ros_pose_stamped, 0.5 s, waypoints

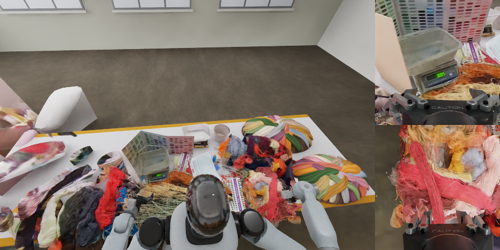R 199 -616 223, 24 -20 -95, 97 5 24, 48. L 297 328 199, 78 -22 -59, -29 -96 -1, 101. Camera -124 72 1340, 67 -5 -74, -6 -100 0
right_pose: {position: {x: 0.1995, y: -0.6156, z: 0.2235}, orientation: {x: 0.691, y: 0.705, z: 0.011, w: 0.159}}
right_gripper: {position: 0.0484}
left_pose: {position: {x: 0.2971, y: 0.3280, z: 0.1986}, orientation: {x: 0.881, y: -0.132, z: 0.450, w: 0.059}}
left_gripper: {position: 0.1010}

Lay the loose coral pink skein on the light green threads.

right_pose: {position: {x: 0.1933, y: -0.6128, z: 0.1961}, orientation: {x: 0.643, y: 0.757, z: -0.046, w: 0.108}}
right_gripper: {position: 0.0476}
